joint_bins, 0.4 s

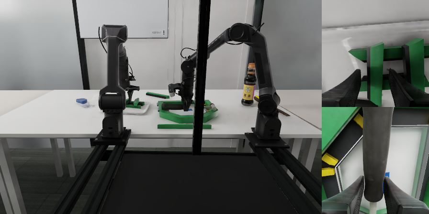R joints 58 109 -67 -15 45 -25, 241 -5 47, 24 1 -97, 97 2 24, 29. L joints 5 110 -68 -5 46 16, 372 319 47, 11 -2 -99, -19 -98 0, 41. Camera -757 90 386, 95 3 -32, 3 -100 -1

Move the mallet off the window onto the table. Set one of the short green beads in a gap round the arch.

127 128 128 130 128 126 26 128 128 128 128 128 128 22
